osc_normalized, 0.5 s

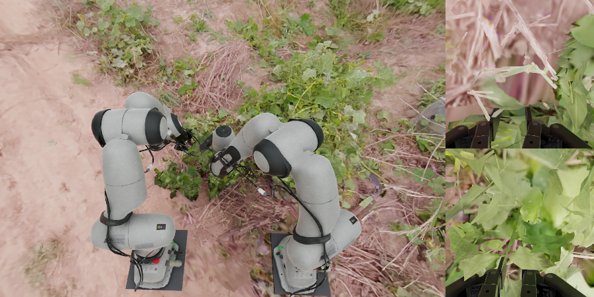R 451 52 68, 6 7 -100, 80 -60 1, 23. L 551 225 63, -2 -33 -94, 88 -45 14, 37. Camera -151 31 1277, 50 0 -87, 3 -100 2

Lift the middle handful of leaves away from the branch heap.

[0.002, -0.002, 0.000, -0.005, -0.001, -0.001, 0.50, 0.000, -0.001, 0.003, 0.000, 0.000, 0.000, 0.17]
